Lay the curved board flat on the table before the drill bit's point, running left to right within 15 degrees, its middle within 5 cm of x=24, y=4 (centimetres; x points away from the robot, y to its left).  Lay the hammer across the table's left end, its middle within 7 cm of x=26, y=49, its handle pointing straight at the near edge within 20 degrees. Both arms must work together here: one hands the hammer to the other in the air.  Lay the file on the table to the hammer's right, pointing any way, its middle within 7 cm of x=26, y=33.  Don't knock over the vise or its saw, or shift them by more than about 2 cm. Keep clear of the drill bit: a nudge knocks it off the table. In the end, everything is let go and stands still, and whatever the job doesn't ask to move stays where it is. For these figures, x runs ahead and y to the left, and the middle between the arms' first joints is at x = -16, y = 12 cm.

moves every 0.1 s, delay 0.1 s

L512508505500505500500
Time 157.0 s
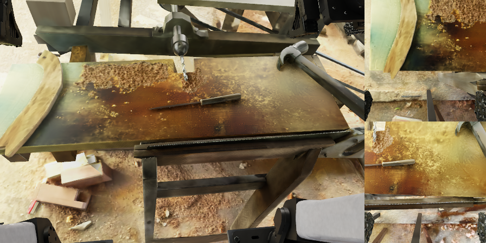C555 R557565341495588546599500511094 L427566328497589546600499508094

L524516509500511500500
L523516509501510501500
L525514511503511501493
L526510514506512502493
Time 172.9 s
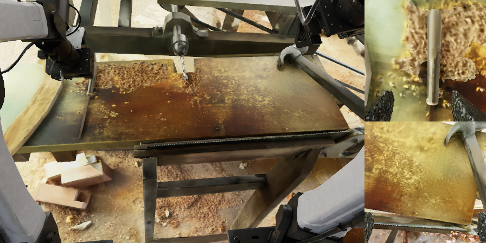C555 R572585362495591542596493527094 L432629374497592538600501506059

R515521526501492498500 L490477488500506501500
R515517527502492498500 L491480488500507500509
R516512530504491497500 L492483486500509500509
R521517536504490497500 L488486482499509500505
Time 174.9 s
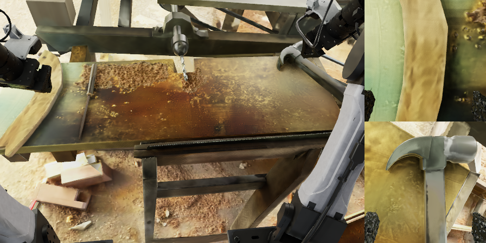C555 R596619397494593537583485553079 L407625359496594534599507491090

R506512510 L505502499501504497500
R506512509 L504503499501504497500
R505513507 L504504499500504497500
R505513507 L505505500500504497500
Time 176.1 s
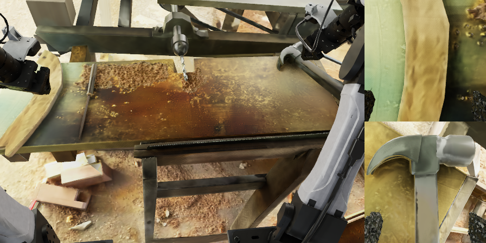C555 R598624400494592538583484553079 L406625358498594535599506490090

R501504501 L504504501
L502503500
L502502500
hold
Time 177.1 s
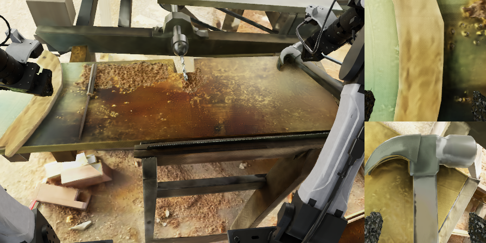C555 R599626401492592538583485554079 L407631358501595531599503487090

R496526511497496500500 L494525517495501498500
R494526509497497500500 L494514518498501499500
R494523508497497500500 L495508518500500500500
R493519507498498500500 L498505513500500500500
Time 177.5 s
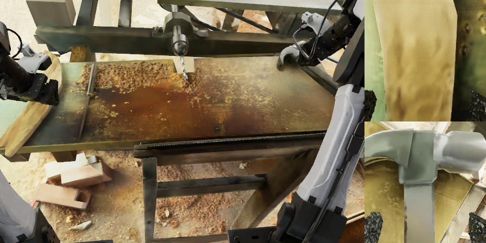C555 R600635404491593535582487556079 L406641361504597524599499487087

R492518508 L499503511500500500500
R490515506498498500485 L499499510
R491513506498498500485 L500499507
R492508505498499500492 L500498505500500500492
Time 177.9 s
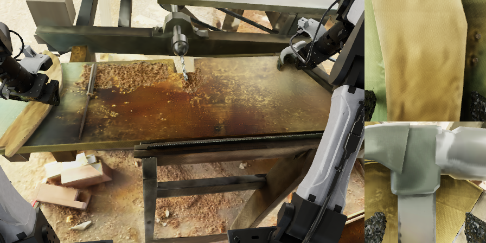C555 R600640406491593535581487557064 L406642362504597524599499487087

R492505501 L500498505500500500492
R492503499 L500498504500500500495
R491503497 L501498502
R491503497 L501499501
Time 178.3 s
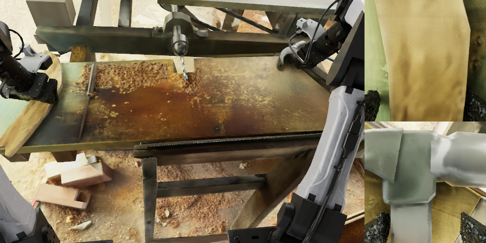C555 R600640407491593536581486557064 L405643363504597525599499487079

R491503497 L501498501
R492503497 L502498500499500500460
R495503496 L502498499499500500460
R498503495 L501499499499500500460
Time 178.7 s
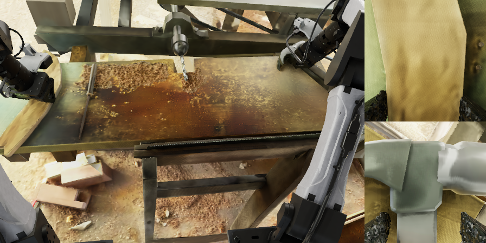C555 R598640408490593535580486558064 L405642364504597525599499486061

R501503496 L501499499499500500460
R502503495 L501499499499500500460
R501502496 L503484497499502500490
R501502497 L505470495500504500490
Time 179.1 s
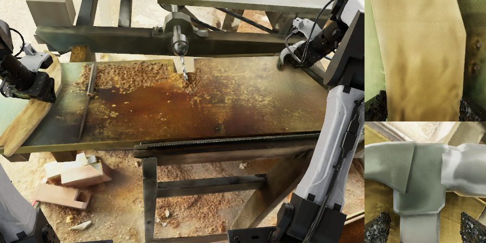C555 R598640408491593535580487558064 L406642364504597524599499486061

R501502497 L505468495500504500490
R501501498 L513460495502509501490
L521451496503513501490
L526445497505516501490
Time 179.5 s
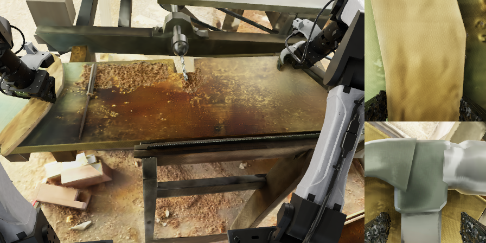C555 R598640407491594534581487558064 L409639361507598518598496481061

L533451500506519501490
L539462500507520501490
L537473499505518500490
L540480498505519500490
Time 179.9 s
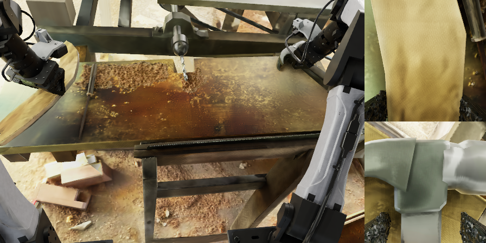C555 R598640407491594534581487558064 L421630362510598519593498464061

L540484495504520500490
L536485494504518500490
L539484495504519499490
L541485495504519499490
